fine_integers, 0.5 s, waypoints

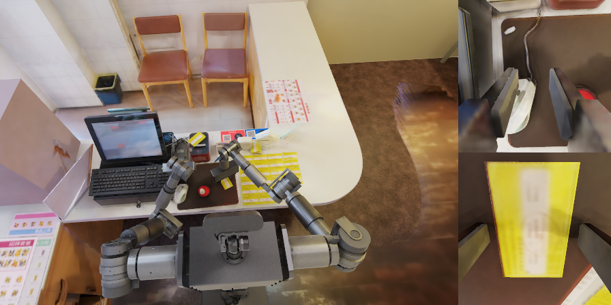R 492 13 20, -1 0 -100, 41 -91 0, 63. L 499 233 159, 34 0 -94, 0 -100 -1, 22. Camera -139 8 1390, 51 -2 -86, -6 -100 -2
49172,1297,1992,30717,6526,-107,6287,49942,23332,15899,-30891,70,-5446,2242

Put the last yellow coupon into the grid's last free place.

49471,1263,1325,30721,6519,-144,6123,49957,23311,15918,-30896,73,-5455,2221
